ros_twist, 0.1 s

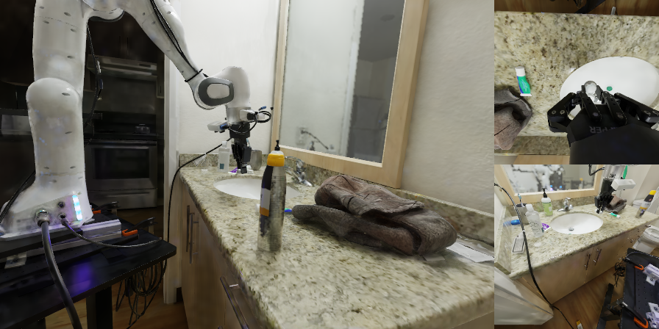R 449 -301 88, 10 -6 -99, 52 85 0, 31. Camera -241 -822 242, 80 58 -15, 59 -80 5

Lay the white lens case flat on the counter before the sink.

twist: {linear: {x: -0.130, y: -0.022, z: 0.002}, angular: {x: 0.00, y: -0.08, z: 0.01}}
gripper: {position: 0.004}
